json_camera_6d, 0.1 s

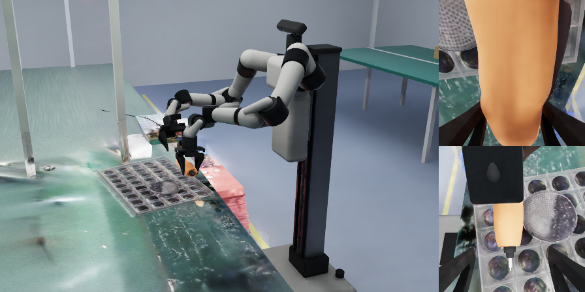R -172 5 1947, 25 88 -39, -94 13 -31, 70. L -110 97 1816, 0 99 16, 94 -6 34, 48. Camera 826, 0 -94 -34
{"right": {"position": [-0.172, 0.005, 1.947], "rotation": [0.223, -0.448, -0.866, -0.943, 0.127, -0.308], "gripper": 0.070}, "left": {"position": [-0.110, 0.097, 1.816], "rotation": [-0.341, -0.153, 0.928, 0.940, -0.058, 0.336], "gripper": 0.048}}

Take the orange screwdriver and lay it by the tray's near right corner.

{"right": {"position": [-0.169, 0.012, 1.945], "rotation": [0.232, -0.451, -0.862, -0.943, 0.113, -0.313], "gripper": 0.070}, "left": {"position": [-0.110, 0.097, 1.816], "rotation": [-0.343, -0.154, 0.927, 0.939, -0.057, 0.338], "gripper": 0.006}}
